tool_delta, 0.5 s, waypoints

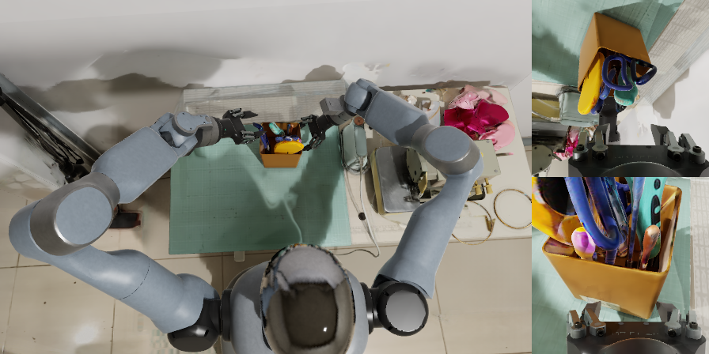R 93 1230 505, -59 79 -15, -26 -1 96, 72. L -30 998 465, 64 65 40, -44 -11 89, 54. Camera 1267, -1 96 29, 100 1 0

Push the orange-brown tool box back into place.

R520471514483501522499 L500500500500500500501
